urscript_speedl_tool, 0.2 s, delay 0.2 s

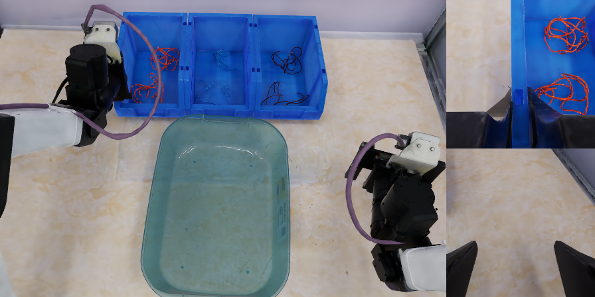R 337 633 343, 30 15 94, 95 -4 -30, 86. L -209 647 545, 4 38 92, 100 -4 -2, 10. Camera 725, 3 87 49, 100 -3 0

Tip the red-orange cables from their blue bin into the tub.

speedl(in_tool([0.000, 0.000, 0.000, 0.00, 0.00, 0.00]), a=5) # right
rq_move(0) # right
speedl(in_tool([0.040, 0.002, -0.014, 0.00, 0.00, 0.00]), a=5) # left
rq_move(255) # left
